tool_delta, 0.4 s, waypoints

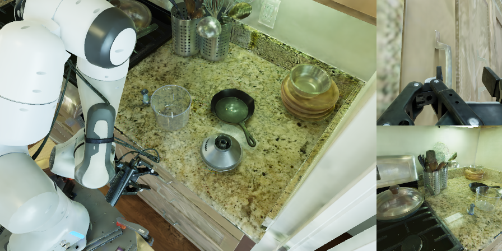R -128 947 414, 73 68 10, -50 62 -60, 56. Camera 852, 0 83 56, 100 0 0

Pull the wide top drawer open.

R486503528500500500501
